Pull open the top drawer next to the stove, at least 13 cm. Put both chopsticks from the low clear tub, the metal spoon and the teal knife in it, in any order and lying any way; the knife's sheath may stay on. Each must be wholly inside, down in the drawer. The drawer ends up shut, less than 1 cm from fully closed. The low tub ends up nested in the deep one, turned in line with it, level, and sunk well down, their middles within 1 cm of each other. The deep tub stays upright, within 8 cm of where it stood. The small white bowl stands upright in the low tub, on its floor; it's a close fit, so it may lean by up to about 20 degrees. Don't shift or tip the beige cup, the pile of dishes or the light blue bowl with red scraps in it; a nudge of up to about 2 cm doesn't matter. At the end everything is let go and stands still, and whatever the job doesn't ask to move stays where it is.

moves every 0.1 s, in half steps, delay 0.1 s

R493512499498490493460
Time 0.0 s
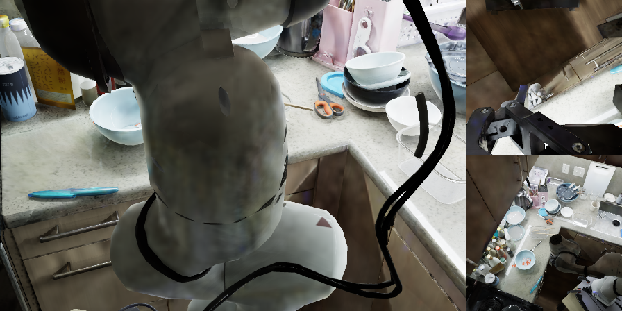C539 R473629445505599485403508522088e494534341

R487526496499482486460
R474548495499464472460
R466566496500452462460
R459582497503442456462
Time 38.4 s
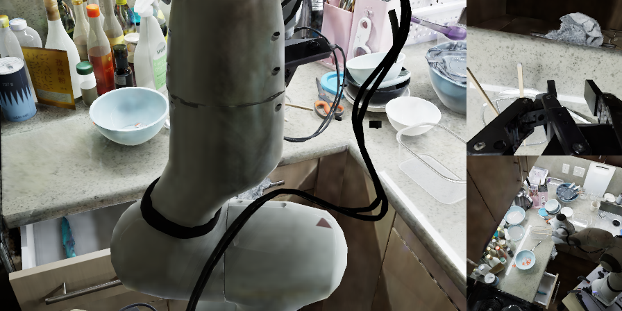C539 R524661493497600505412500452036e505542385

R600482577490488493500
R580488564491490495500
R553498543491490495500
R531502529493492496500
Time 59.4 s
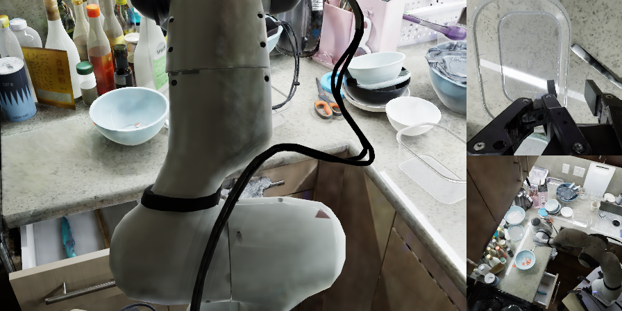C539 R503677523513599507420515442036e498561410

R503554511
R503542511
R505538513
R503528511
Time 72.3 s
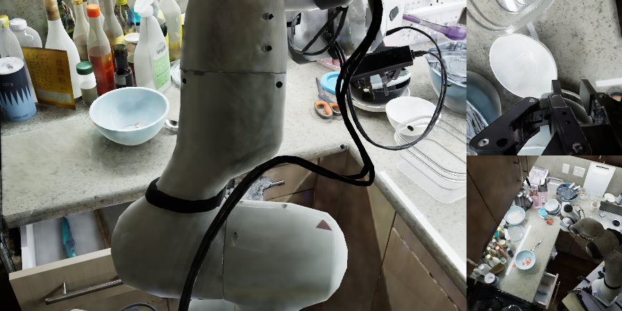C539 R585667511539590521408537511026e513556404

R517510532500512489500
R516506512497506492500
R513502504495504493500
R508502500494502495500
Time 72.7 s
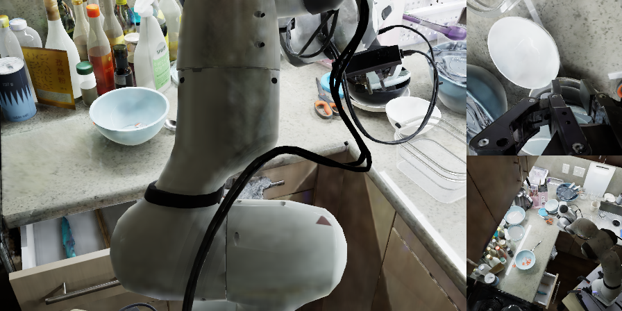C539 R587668515542588521410540516026e511560408

R506506500494502495500
R501506501496502496500
R500506500
R500504500
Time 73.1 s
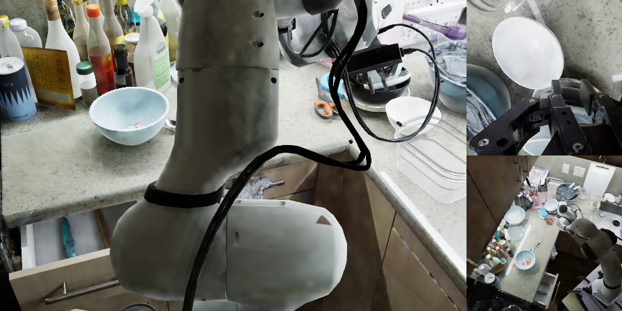C539 R587668515544588519411542516026e511561409

hold
hold
hold
hold
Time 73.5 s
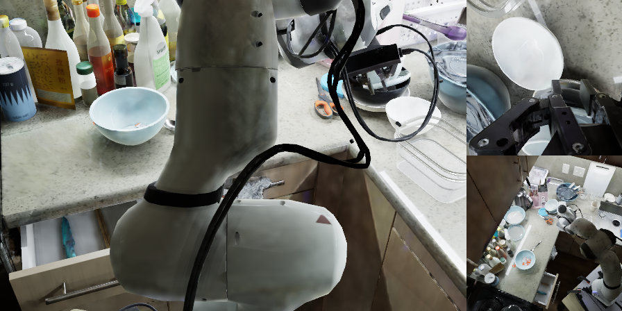C539 R588668515545587519411542516026e511562410

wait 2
R506518503
R516538506
R527560509
R537576516
R536572523
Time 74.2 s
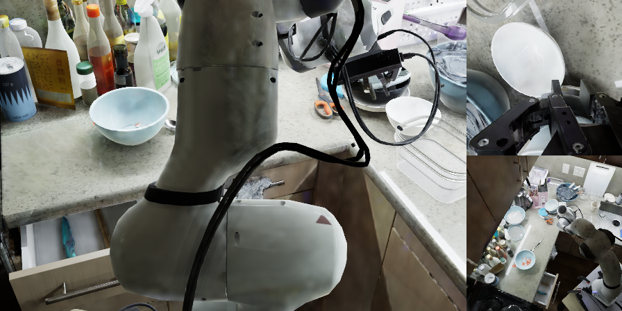C539 R590674514546588516411543515026e512564412

R531562526
R524548527506498503500
R517538526507498504500
R514532526507498504500
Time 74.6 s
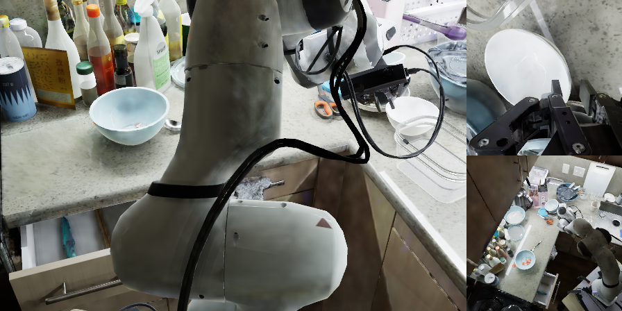C539 R594682515546587515412544515026e514570415

R514532524507498504500
R509524519507498504500
R505518518507498504500
R501510517507498504500
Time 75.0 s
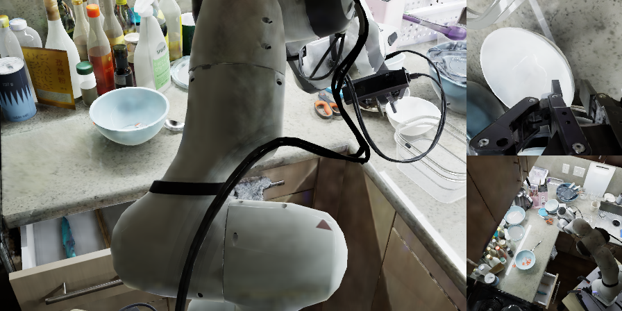C539 R596685516547587515412545515026e516573417

R499506516507498507500
R498506514507500507500
R499506513507500507500
R500506508504498504500
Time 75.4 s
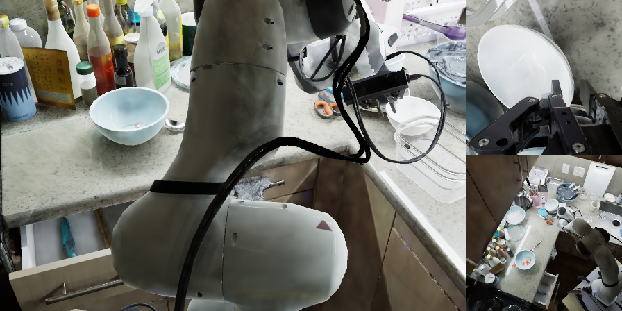C539 R596685517546587517411543516026e516574417

R500504506
R499504504
hold
hold
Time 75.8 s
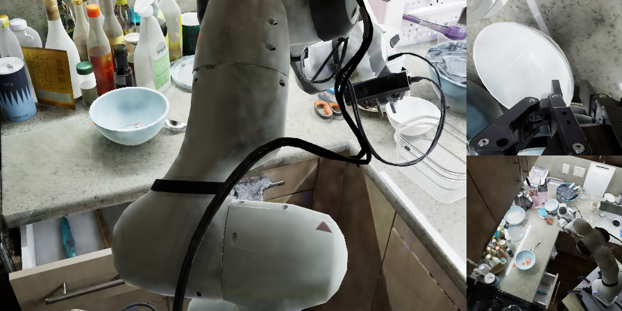C539 R596686518545588518411542516026e517574417

hold
hold
hold
hold
R500498497500500500474
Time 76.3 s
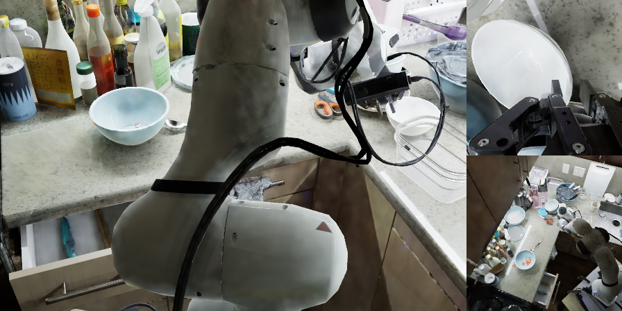C539 R596686518544588518411542515026e517574417

R500498497500500500474
R500498497500500500477
R500498497500500500486
R500500497500500500495
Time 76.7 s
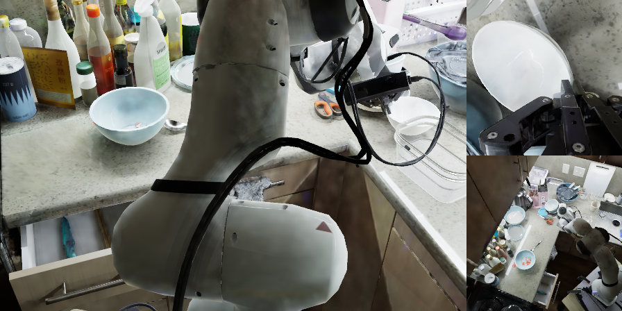C539 R596686518544588518411542516005e517574417

R500500497500500500495
R500500497500500500495
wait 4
R508478497
R515454498
R528416499
R538378500500498500495
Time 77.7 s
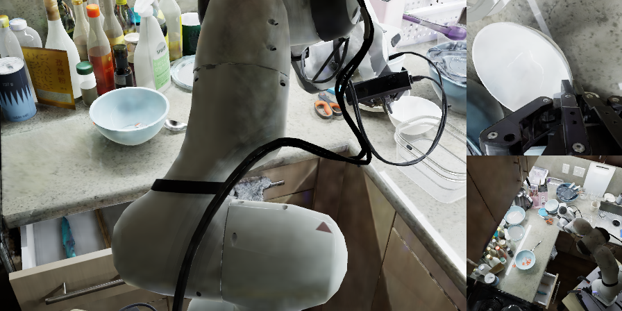C539 R598684518545587519411542515005e518573416

R541352491499502501495
R536342482496504504495
R508366439490524510495
R479396402486542515495
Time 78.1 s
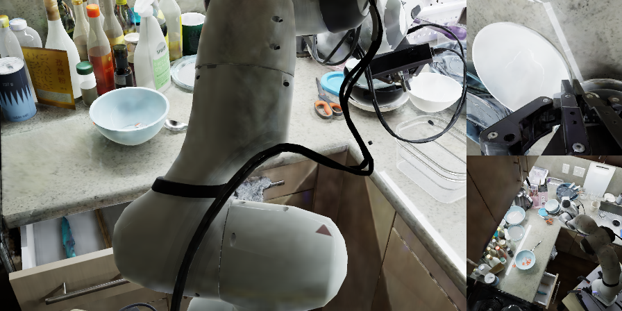C539 R606664516545587517411543518005e519566411

R465432367482558519495
R459458342481568521495
R473478338481566521495
R484486343482562519495
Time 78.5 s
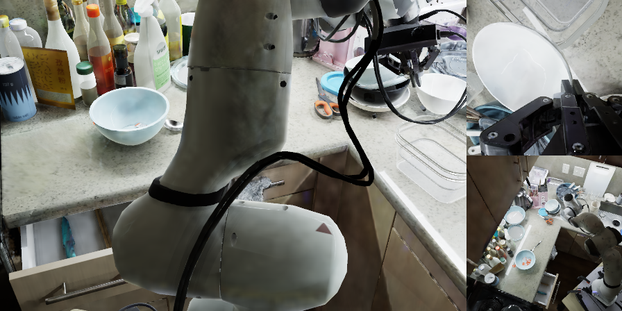C539 R603657497538592497415536538005e518558405

R495490373485550516495
R498488402489538512495
R495486441493526507495
R490484466497518503495
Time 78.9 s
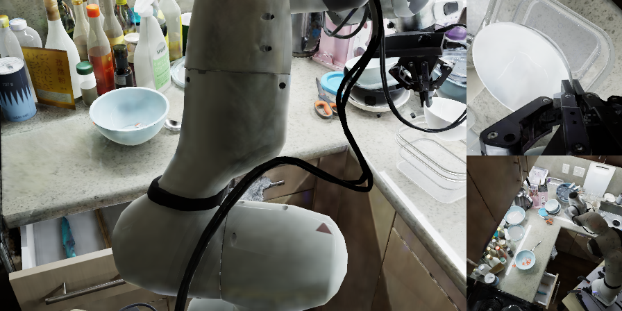C539 R604658481530594484421533551005e518555401

R488482481499512501495
R488482486499510501495
R488480486499508501495
R490480488500508500495
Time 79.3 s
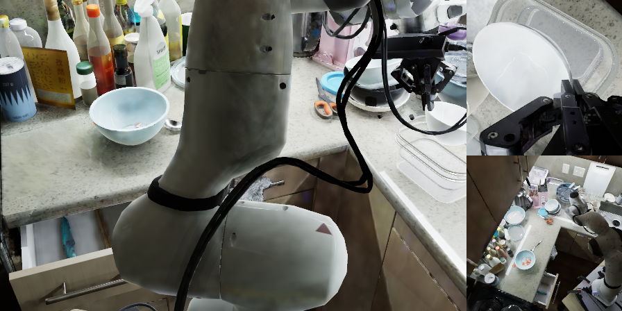C539 R604658480528594483422533553005e518554401

R490482490500506500495
R493486493
R494494495
hold
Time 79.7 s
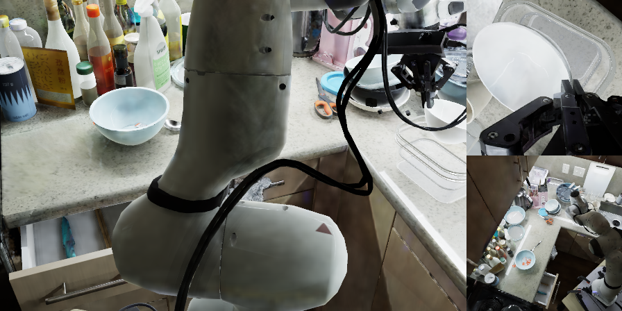C539 R603656479527595483423532556005e518553399

hold
R503504500
R506502500
R507500501
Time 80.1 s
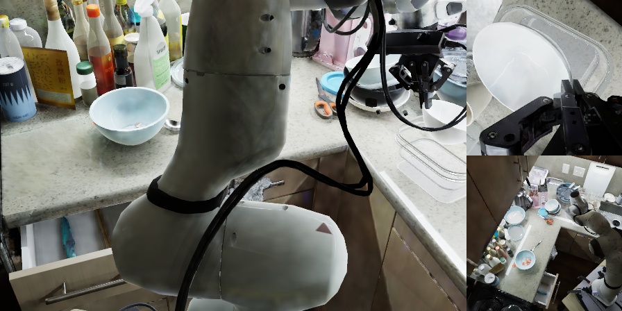C539 R602656479527595482423532556005e517553399

R507498501
R506500503
R506500503
R504500504
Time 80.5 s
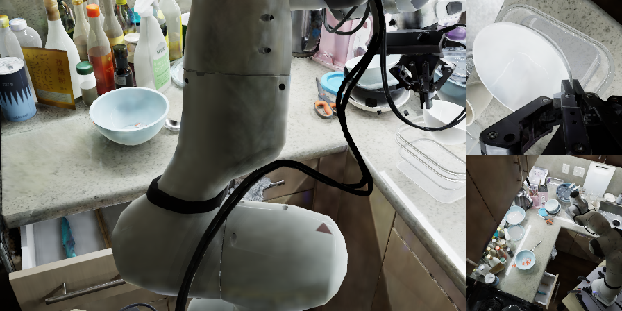C539 R602656479527594482423533555005e517553399

R504500504
R502520504
R502540504
R499562504
R497580506501498499495
R496578507
